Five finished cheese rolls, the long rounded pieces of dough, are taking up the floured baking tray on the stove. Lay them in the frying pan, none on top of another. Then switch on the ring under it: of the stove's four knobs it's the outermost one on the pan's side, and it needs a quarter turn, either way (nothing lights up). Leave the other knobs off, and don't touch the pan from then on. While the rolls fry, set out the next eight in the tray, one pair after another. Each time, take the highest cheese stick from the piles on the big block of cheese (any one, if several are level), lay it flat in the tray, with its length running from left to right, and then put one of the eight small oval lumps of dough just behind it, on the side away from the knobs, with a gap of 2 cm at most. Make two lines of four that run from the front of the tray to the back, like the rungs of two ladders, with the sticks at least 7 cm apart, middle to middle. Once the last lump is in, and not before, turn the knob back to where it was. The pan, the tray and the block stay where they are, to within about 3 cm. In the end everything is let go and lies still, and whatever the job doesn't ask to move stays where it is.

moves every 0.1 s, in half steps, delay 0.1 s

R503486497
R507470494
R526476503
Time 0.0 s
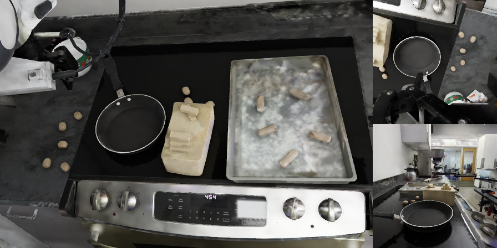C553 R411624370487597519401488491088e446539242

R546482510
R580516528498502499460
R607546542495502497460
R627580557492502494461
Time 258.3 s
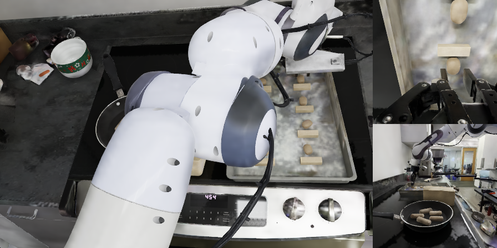C553 R546707438502598518400500509033e485601330

R411376414499474488500
R377398388498468484500
R348432359494464485500
R325486328488462485500
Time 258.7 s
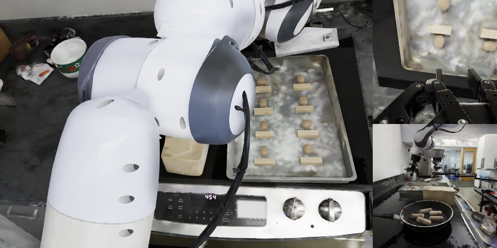C553 R535679438509595528401510497040e476576323

R313536300481460484500
R312572286477458483500
R315580289478458481500
R324562309484456477500
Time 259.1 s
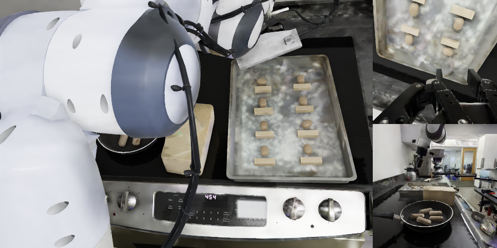C553 R512678423512595528404518480040e464558313

R337526349493456475500
R344498382499456473500
R347488400501456473500
R349490408501458473500
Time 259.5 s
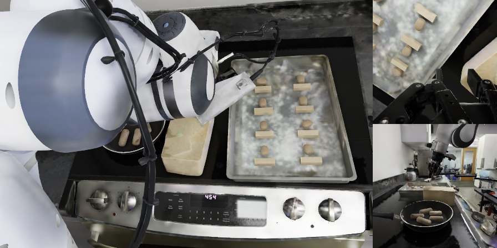C553 R486686399519595525415529456040e453549303

R350496414501458475500
R353500422499460473500
R358502428499460471500
R365500437500462469500
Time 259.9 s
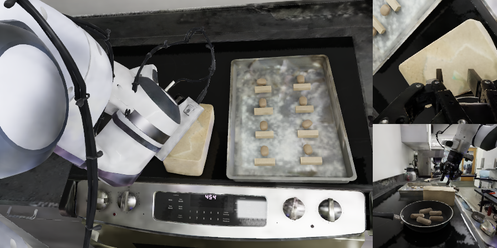C553 R457689380524593529435537434040e442544292

R373498445501464465500
R377494452501466465500
R376490457503466464500
R373492460503468464500
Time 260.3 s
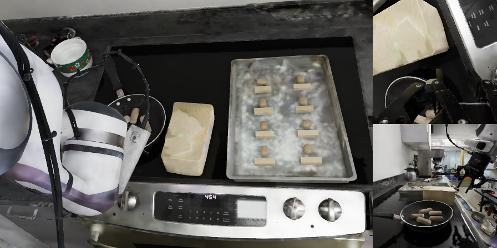C553 R436693366529591530452541422040e437542287

R369494461503470466500
R368502463504474468500
R366512466502476470500
R382526478503482474500
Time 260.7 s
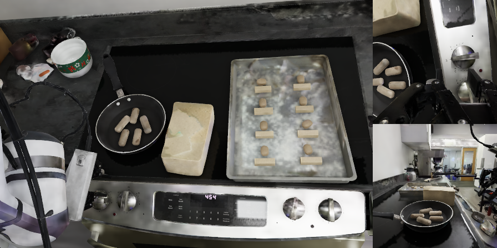C553 R414695353535588533473544414040e431542282

R398536497504484476500
R427554528504488478500
R449568549505492480500
R474566565508496483500e400566550
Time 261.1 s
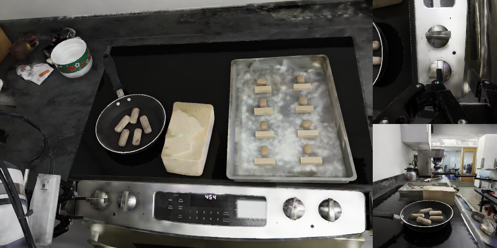C553 R400702344539585535485543411040e418546282

R484560573507496488500e416562550
R488546570509498494500
R490532569508498498500
R488516555508500500500
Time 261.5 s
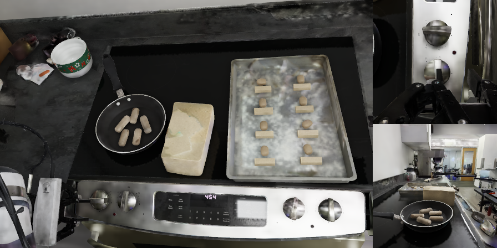C553 R401708346543583535488543411040e410551285

R485504545508500500500
R483500544508500500500
R482498542508498500500
R482498542508498500500
R482498542508498500500
R482498542508500500500
R482498542508500500500
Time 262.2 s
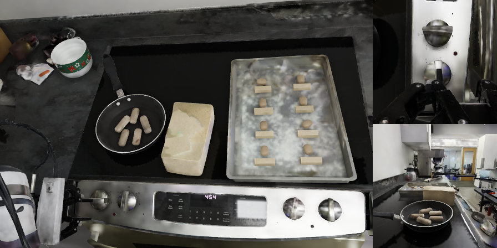C553 R401710347543583535488544411040e409552287

R486500539508500500500
R492502531506500498500
R497504519
R500504508
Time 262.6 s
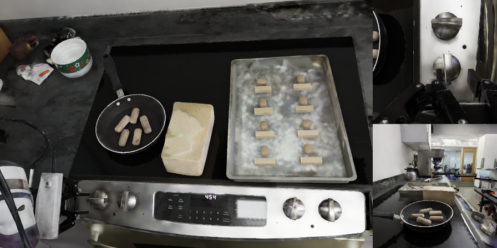C553 R399709352542583537488546412040e408553288

hold
hold
R501496498
R502494499
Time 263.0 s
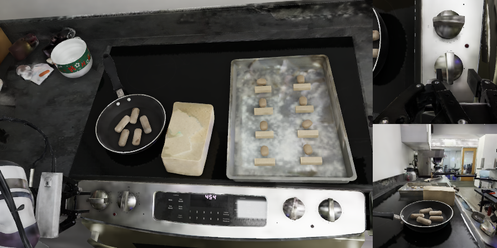C553 R399710353543582538488547412040e407554288

R501494498
R499494498
R499494498
R499494498
R499494498
R499496498
R501496498
R501496498
R501498498
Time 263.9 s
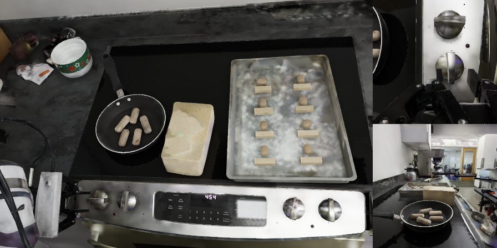C553 R399710353543582538488547412040e407554288

R503500495
R503500495
R503500495
R503500497
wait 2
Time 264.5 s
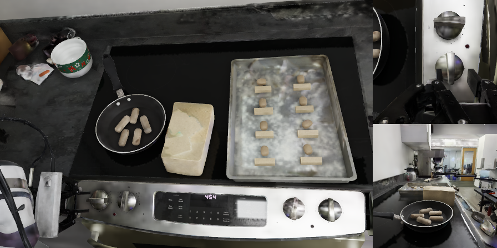C553 R400710352543582538488547412040e407554288

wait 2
R505508505
R508518508
R514526513
R515536517
R512542515
R509544516
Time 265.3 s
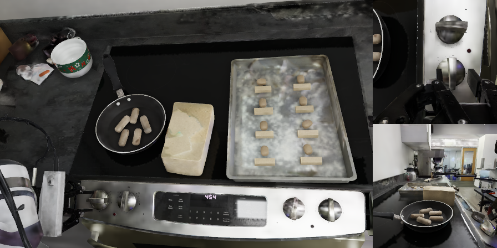C553 R402711353544581538490547412040e407554289

R502538516
R496530516
R492524517
R490522515
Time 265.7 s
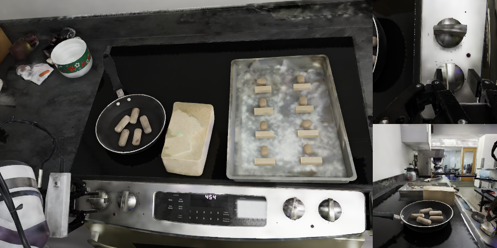C553 R404713353544581538490546412040e405556290

R492522515501500504460
R492522515501500504460
R495520514501502504462
R496516509501502502472
